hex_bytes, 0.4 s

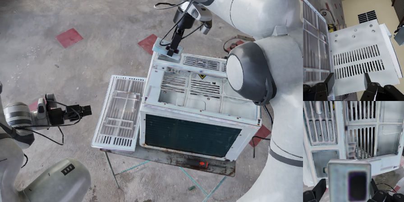R 77 726 720, -31 91 -26, -19 -33 -92, 81. L -281 974 594, 95 10 31, 17 -96 -20, 59. Camera 1152, 0 83 55, 100 0 0

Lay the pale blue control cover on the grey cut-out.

82F6AB8DB969A597D88B983A2D178C7AF8EC57F563
